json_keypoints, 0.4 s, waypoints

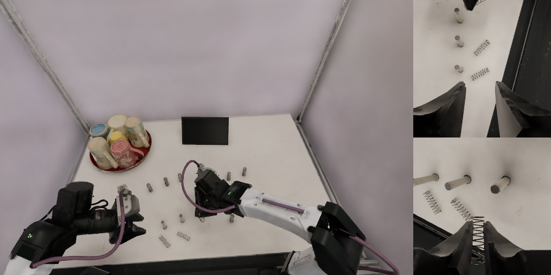R 210 -13 101, 34 46 -82, 26 -88 -39, 14. L 134 150 221, 23 -80 -55, -96 -28 1, 36. Camera -105 -46 859, 66 -1 -75, -5 -100 -3
{"right": {"points": [168.8, -68.2, 198.8, 205.4, 2.4, 107.3, 214.2, -27.8, 93.9]}, "left": {"points": [107.1, 246.3, 287.8, 107.2, 142.2, 221.7, 161.1, 157.8, 221.1]}}

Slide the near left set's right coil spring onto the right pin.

{"right": {"points": [195.0, -61.1, 221.6, 219.6, -4.8, 118.0, 217.1, -22.7, 109.6]}, "left": {"points": [107.1, 246.3, 287.9, 107.1, 142.2, 221.9, 161.3, 157.8, 221.3]}}
